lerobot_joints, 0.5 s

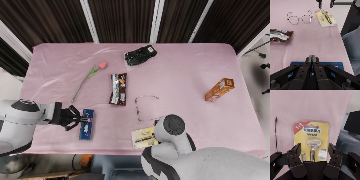R joints 6 -2 16 -170 1 169 49, 300 -135 52, 1 0 -100, -96 -27 -1, 61. L joints 44 8 -19 -152 -55 122 113, 352 251 95, 7 -77 -64, -100 -6 -3, 1. Camera 197 -8 866, 40 1 -92, 6 -100 2
{"right_j1.pos": 5.6, "right_j2.pos": -1.7, "right_j3.pos": 16.1, "right_j4.pos": -170.0, "right_j5.pos": 1.4, "right_j6.pos": 169.0, "right_j7.pos": 49.2, "right_grip.pos": 72, "left_j1.pos": 44.2, "left_j2.pos": 8.0, "left_j3.pos": -19.0, "left_j4.pos": -151.8, "left_j5.pos": -54.9, "left_j6.pos": 122.1, "left_j7.pos": 113.1, "left_grip.pos": 2}

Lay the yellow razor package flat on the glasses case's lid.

{"right_j1.pos": 6.8, "right_j2.pos": 6.4, "right_j3.pos": 10.7, "right_j4.pos": -168.0, "right_j5.pos": -13.1, "right_j6.pos": 174.2, "right_j7.pos": 60.3, "right_grip.pos": 72, "left_j1.pos": 48.7, "left_j2.pos": -2.5, "left_j3.pos": -13.2, "left_j4.pos": -148.7, "left_j5.pos": -43.7, "left_j6.pos": 108.0, "left_j7.pos": 105.5, "left_grip.pos": 49}
